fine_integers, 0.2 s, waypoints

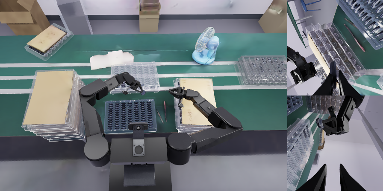R 428 -232 300, 28 96 -4, -9 6 99, 20. L 462 -30 242, -48 -69 -55, 56 25 -79, 8. Camera -145 -7 1360, 46 -3 -89, -4 -100 1
42828,-23214,29958,1856,20752,19721,1997,46201,-2976,24191,-11866,-23727,14162,810

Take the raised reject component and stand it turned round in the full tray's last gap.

42876,-24137,30756,2309,20385,19997,2114,45488,-667,22650,-13464,-24016,12308,229
